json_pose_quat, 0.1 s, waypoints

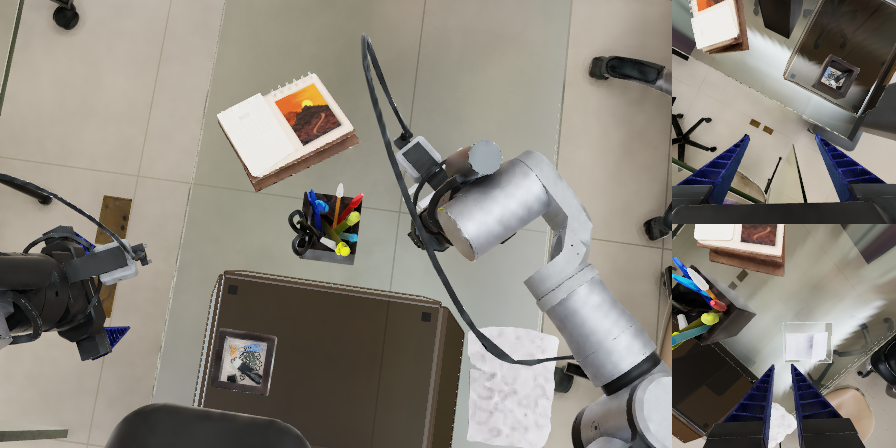R 434 -212 118, 17 20 -97, 74 -67 -1, 25. L 270 192 144, 19 -36 -92, -88 -47 0, 99. Camera 163 -99 1359, 19 2 -98, 14 -99 1
{"right": {"position": [0.434, -0.212, 0.118], "rotation": [0.056, -0.907, -0.401, -0.119], "gripper": 0.025}, "left": {"position": [0.270, 0.192, 0.144], "rotation": [0.106, 0.839, -0.503, 0.176], "gripper": 0.099}}

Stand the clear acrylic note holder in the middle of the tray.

{"right": {"position": [0.436, -0.213, 0.110], "rotation": [0.055, -0.907, -0.400, -0.118], "gripper": 0.026}, "left": {"position": [0.271, 0.193, 0.145], "rotation": [0.106, 0.836, -0.510, 0.175], "gripper": 0.098}}
